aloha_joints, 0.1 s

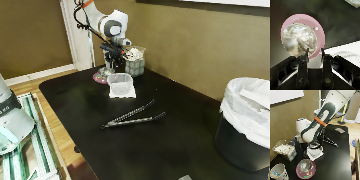R joints 16 36 4 -110 13 144 -22, 569 242 113, -9 16 -98, 50 -85 -19, 32. Camera 120 -488 500, 56 61 -56, 76 -65 6
[0.287, 0.625, 0.069, -1.917, 0.225, 2.505, -0.386, 0.36]

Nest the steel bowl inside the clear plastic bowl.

[0.303, 0.641, 0.056, -1.890, 0.220, 2.497, -0.365, 0.37]
